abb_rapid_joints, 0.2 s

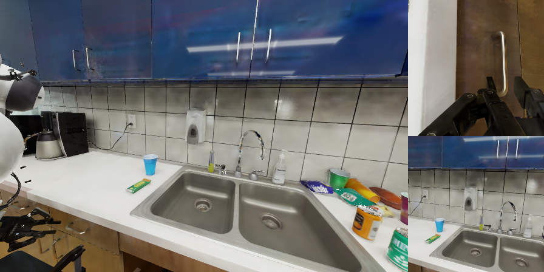R joints 52 58 22 -111 -82 99 59, 305 366 104, 73 -48 -49, -56 -1 -83, 30. Camera 16 -326 598, 95 25 -17, 27 -96 6
MoveAbsJ [52.0,58.2,21.8,-111.3,-81.8,99.4,59.2], vmax, fine, tool0;
g_MoveTo 29.5;

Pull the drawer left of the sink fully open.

MoveAbsJ [50.4,60.3,19.4,-110.8,-84.5,103.0,59.8], vmax, fine, tool0;
g_MoveTo 28.9;
